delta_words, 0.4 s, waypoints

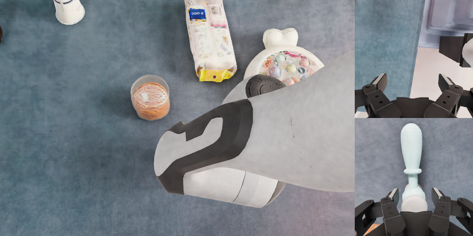R 52 839 307, -22 97 6, -32 -1 -95, 55. L -288 564 156, -1 100 -3, 16 -3 -99, 85. Camera 879, 0 90 43, 100 0 0

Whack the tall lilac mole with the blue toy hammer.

R right 11 up 43 away 1 tipaway 0 open 20
